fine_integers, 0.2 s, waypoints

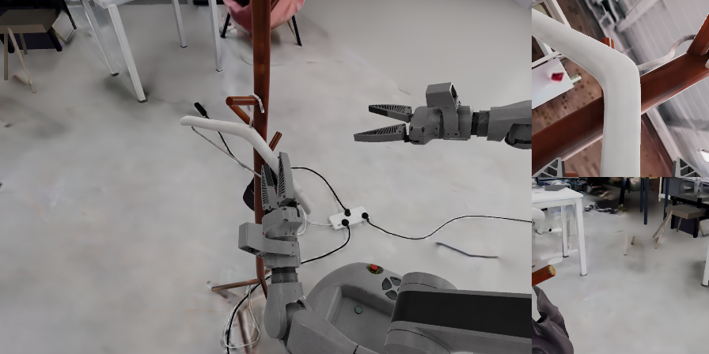R 341 -259 1005, 93 1 -36, 0 -100 0, 119. L 487 -21 994, 50 -80 33, -56 0 83, 70. Camera 263 450 1563, 30 -57 -76, -88 -47 1
34078,-25920,100545,-25879,-39,-17732,11874,48668,-2122,99407,12840,416,9090,6958

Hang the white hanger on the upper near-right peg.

34078,-25920,100545,-25879,-39,-17732,11874,48917,-2554,99796,12788,388,9090,6958
